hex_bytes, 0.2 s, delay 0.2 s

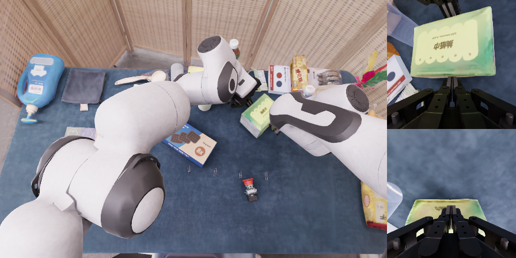R 308 753 312, -21 96 19, -72 -2 -70, 1. L 220 756 403, 52 85 -8, -68 35 -64, 1. Camera 819, 2 93 36, 100 -2 0

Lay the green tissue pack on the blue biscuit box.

7F08007F8800800800FFF8158007F4800800800FF4
